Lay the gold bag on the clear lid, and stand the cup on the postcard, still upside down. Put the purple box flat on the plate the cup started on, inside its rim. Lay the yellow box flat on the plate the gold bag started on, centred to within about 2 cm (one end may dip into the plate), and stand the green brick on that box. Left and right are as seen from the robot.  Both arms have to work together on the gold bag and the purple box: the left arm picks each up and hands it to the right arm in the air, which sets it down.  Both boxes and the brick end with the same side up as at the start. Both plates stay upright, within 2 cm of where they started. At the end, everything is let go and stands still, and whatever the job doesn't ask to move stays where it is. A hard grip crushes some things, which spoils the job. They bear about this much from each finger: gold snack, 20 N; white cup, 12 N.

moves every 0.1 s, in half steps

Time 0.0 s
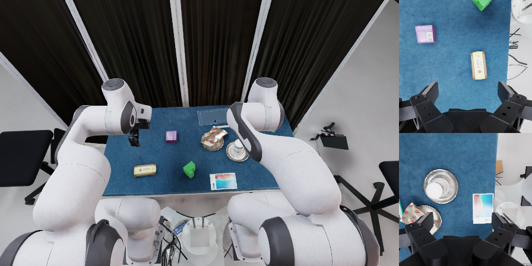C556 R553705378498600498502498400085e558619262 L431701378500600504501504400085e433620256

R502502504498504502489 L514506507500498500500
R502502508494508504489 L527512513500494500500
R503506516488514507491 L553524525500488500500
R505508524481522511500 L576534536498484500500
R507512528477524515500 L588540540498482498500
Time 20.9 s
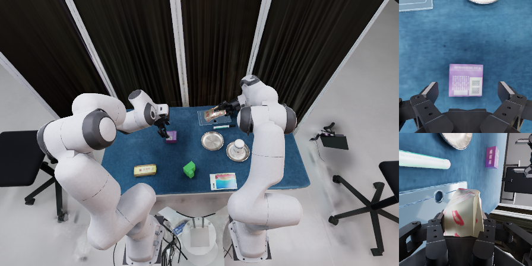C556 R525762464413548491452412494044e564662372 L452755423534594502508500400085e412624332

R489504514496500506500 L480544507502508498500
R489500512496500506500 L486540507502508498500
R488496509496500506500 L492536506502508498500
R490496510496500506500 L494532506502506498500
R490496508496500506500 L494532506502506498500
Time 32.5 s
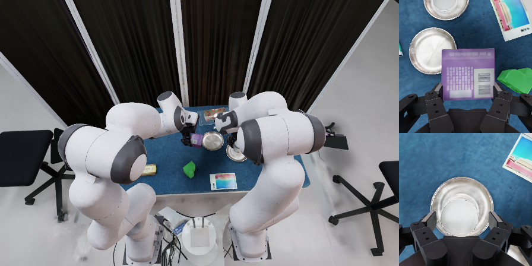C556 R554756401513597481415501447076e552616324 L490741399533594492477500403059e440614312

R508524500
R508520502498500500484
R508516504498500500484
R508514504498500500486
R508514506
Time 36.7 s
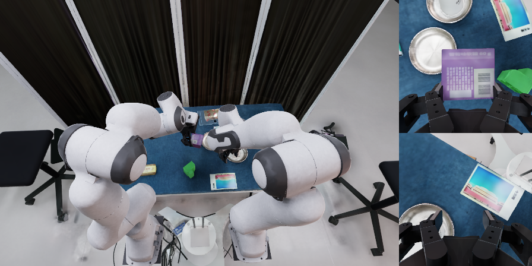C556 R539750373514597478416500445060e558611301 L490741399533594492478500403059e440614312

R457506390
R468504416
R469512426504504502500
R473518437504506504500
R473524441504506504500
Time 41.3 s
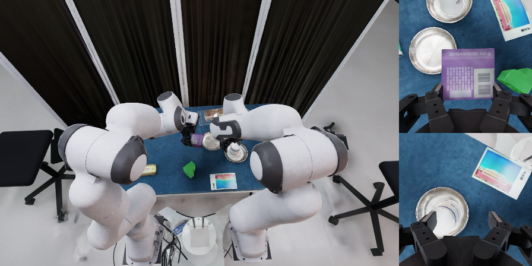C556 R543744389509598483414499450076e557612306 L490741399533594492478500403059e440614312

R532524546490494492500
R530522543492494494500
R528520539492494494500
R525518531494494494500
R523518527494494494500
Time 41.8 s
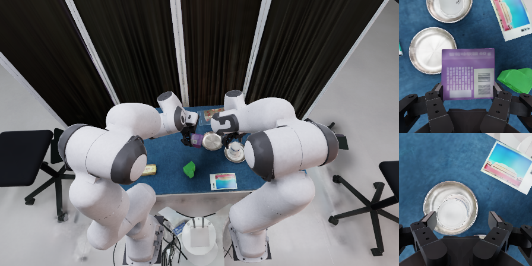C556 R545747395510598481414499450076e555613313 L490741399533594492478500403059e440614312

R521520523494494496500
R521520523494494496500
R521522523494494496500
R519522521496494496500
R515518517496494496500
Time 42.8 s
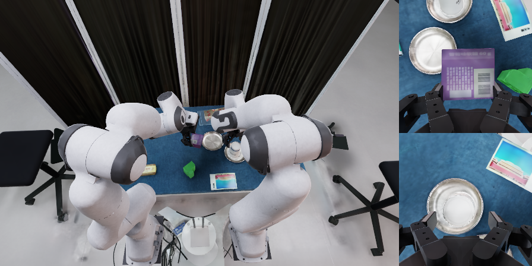C556 R547749398511597480414499449076e554614317 L490741399533594492478500403059e440614312

R512510509
R510508508
R506504506
R502502504
hold
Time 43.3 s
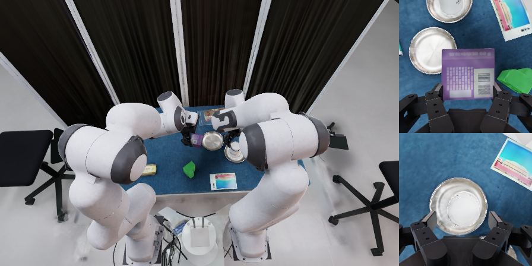C556 R548750399512597479415500447076e553615320 L490741399533594492478500403059e440614312

hold
R498496498
R498496496
R498496496
R500498496
R500498496
R500498496
R500498496
R500498496
R500498496
R500498496
R500498496
R498498496
R498498496
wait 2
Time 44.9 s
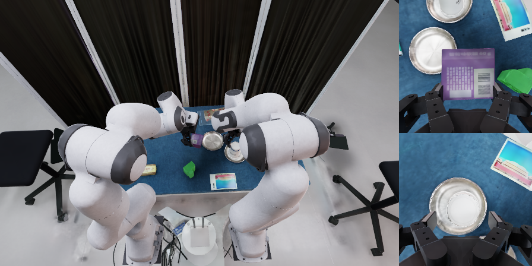C556 R548750399513597480415500447076e553614319 L490741399533594492478500403059e440614312

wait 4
R502506500
R502512500
R502518498
R504522500
R504522500
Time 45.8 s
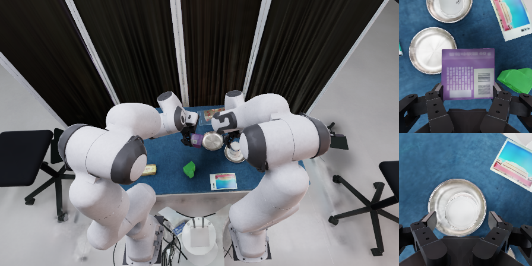C556 R548751398512597480415500447076e553614319 L490741399533594492478500403059e440614312

R504524502
R504526502
R504530504
R504532504
R506534504
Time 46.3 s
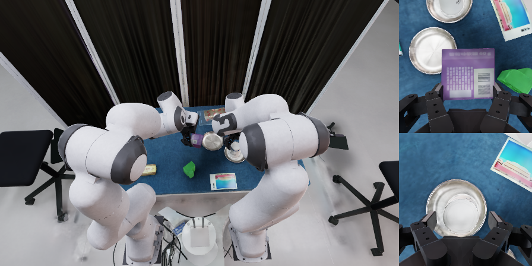C556 R548753397512597480415500447076e553615320 L490741399533594492478500403059e440614312

R506534504
R504530504
R504526502
R504524502
R504520502498500498484
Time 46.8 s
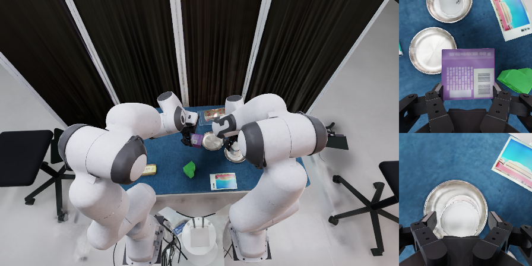C556 R549756396512597480415500447075e553615321 L490741399533594492478500403059e440614312

R504516504498500498484
R504514506498500498487
R502514508
R502514508
R502514508
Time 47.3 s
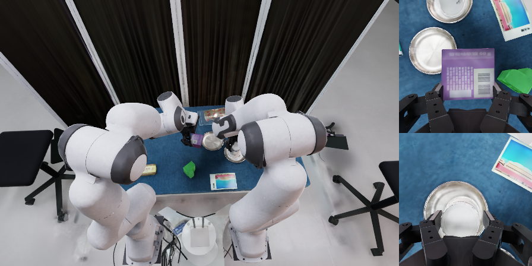C556 R549757395513597480415500447060e552615322 L490741399533594492478500403059e440614312

R502512508
R502508508
R502504510
R500500508
R500498506
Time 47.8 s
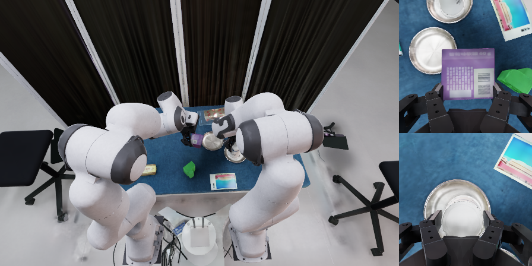C556 R549759396513597479415500447060e552616324 L490741399533594492478500403059e440614312

R500502502
R500508502
R500512500
R500516500
R500516500
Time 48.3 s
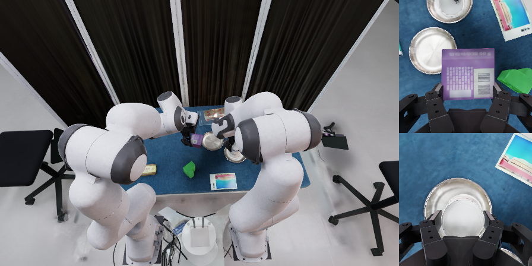C556 R549760397514597479415500447060e551617325 L490741399533594492478500403059e440614312

R500516500
R498514500
R498512500
R498510500
R498508500
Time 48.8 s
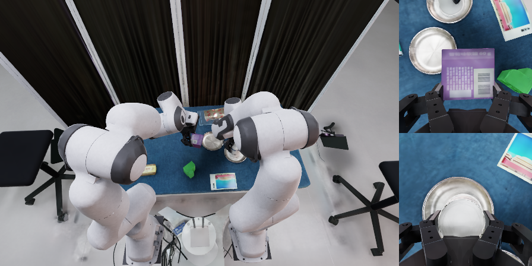C556 R549762397514597479415501447060e551617327 L490741399533594492478500403059e440614312

R498510500
R498512498
R498512498
R498514498
R498516498
R498516498
R498516498
R498516498
R498516498
R498514498
R498514498
R498514498
R498514498
R498506498
R500500498
R500482498
R502464498
R502452498
R504440494
R505446488
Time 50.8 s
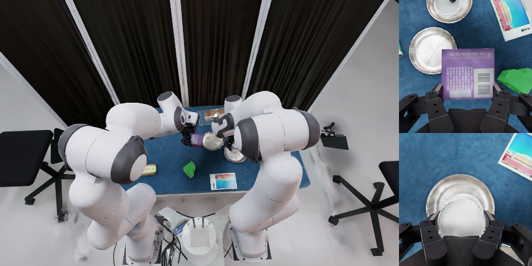C556 R549759399514597480415501447060e551617326 L490741399533594492478500403059e440614312

R505456484
R503470482
R503478480
R503482480
R503484480
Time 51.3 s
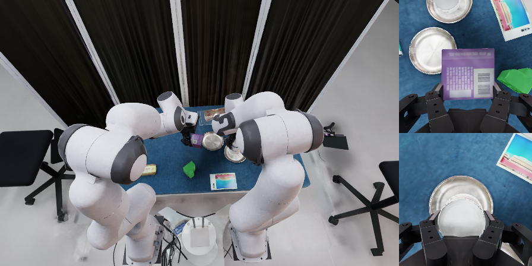C556 R550756399514597480415501447060e552616324 L490741399533594492478500403059e440614312

R503484482
R503486486
R500492490
R500498492
R500502496
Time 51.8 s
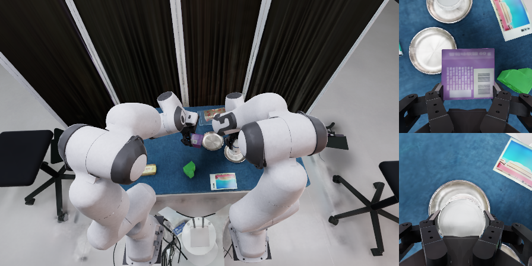C556 R550754397513597479415500447060e553615321 L490741399533594492478500403059e440614312

R502504498
R502504502
R502504504
R500502504
R500502504
R500502504
R500502504
R500502504
R500502504
R500502504
R500502504
R500502504
R500502504
R500502504
R492498492
R487496477
R474490449
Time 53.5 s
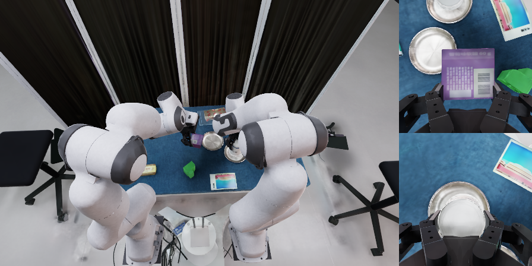C556 R550754397513597479415500447060e553615321 L490741399533594492478500403059e440614312

R464484424
R456478412
R453474400
R453476394
R455478390
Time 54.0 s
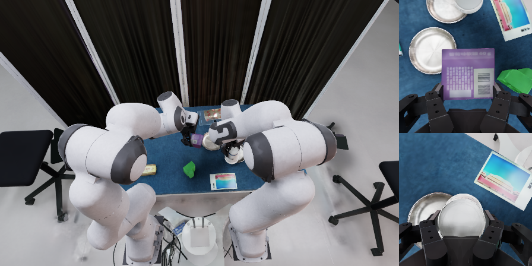C556 R543753383513597478416499446060e555613311 L490741399533594492478500403059e440614312

R468482412
R468486412
R466492408
R461496400
R466498416
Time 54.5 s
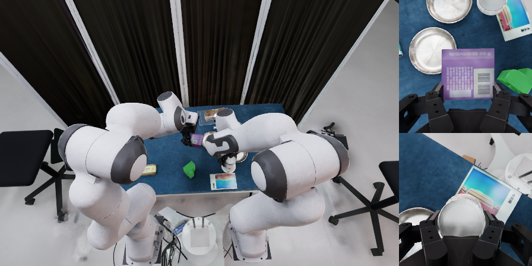C556 R537752370515597479417500445060e557611301 L490741399533594492478500403059e440614312

R464506420504504502500
R465512428504506504500
R465516432502506504500
R469516438502508504500
R474520451502508502500
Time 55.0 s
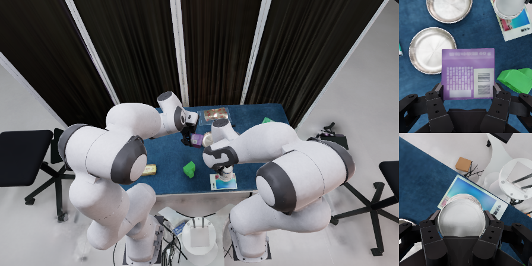C556 R533755360515597479417501444060e559611295 L490741399533594492478500403059e440614312

R480520463502508502500
R483522471502506502500
R485522477502506502500
R485522479500508502500
R487520481500508502500
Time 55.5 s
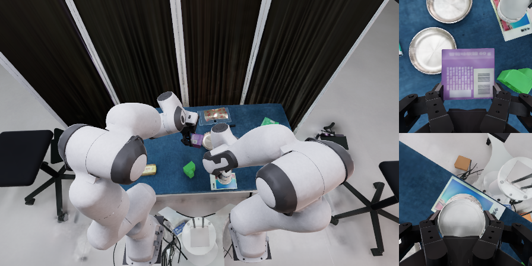C556 R532758357514597481417501444060e558611295 L490741399533594492478500403059e440614312

R487522481498508502500
R489524483498506500500
R489520483498506500500
R489516485498506500500
R489512485498506500500
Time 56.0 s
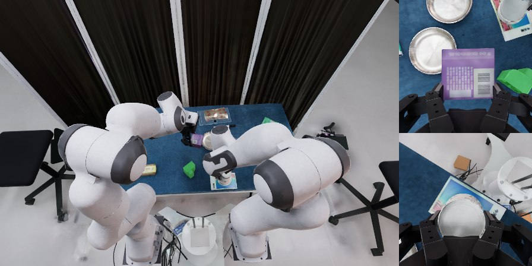C556 R532760356514597480417501444060e557611297 L490741399533594492478500403059e440614312

R489508487498508500500
R489508487500508500500
R489506487500506500500
R490506490
R492506492
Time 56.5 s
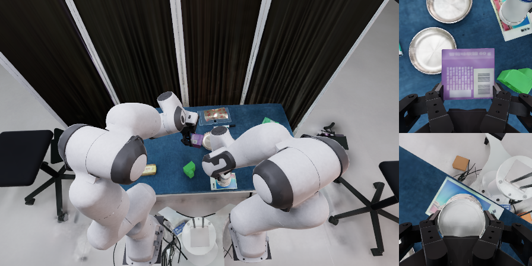C556 R531761355514597480416501446060e557611298 L490741399533594492478500403059e440614312

R496504496
hold
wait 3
R500502500 L510502494
R500504500 L520502491
R500506500500500500520 L537508482
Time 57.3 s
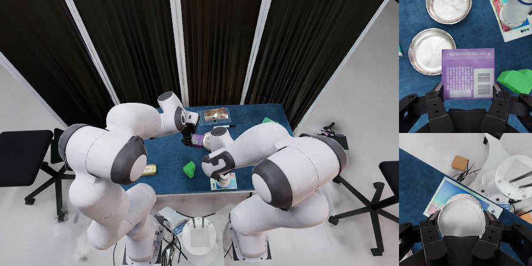C556 R530762355513597480416501446062e556611298 L491741398533594492477500403059e440614312

R500506500498500500520 L553512474
R500490500498500500517 L553516474
R500474500500500500508 L551518478
R500442502 L535516490500494500490
R500414504 L518514497500494498490
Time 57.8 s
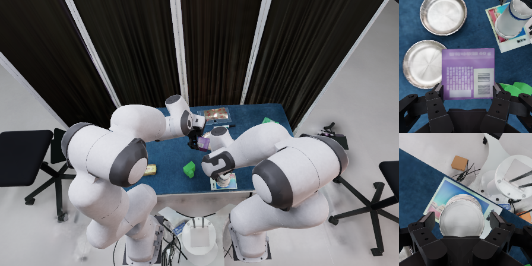C556 R530760355513597480415501447080e557611297 L498742394533594491476499403059e441614312

R500406502500498502500 L508512502
R495398512504492508500 L504510504
R493398516507484512500 L504510506
R487410527511474519505 L502508506
R484424537515468525505 L502508504
